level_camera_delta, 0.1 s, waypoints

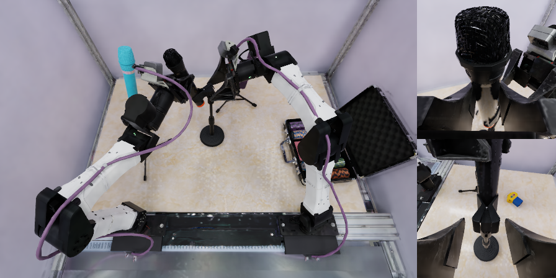R -9 550 495, -97 20 -17, -17 2 99, 63. L -90 481 491, 44 -24 87, 85 -21 -49, 36. Camera 862, -3 87 49, 100 4 0

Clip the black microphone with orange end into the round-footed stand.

R497493500502499502512 L500500500500500499489
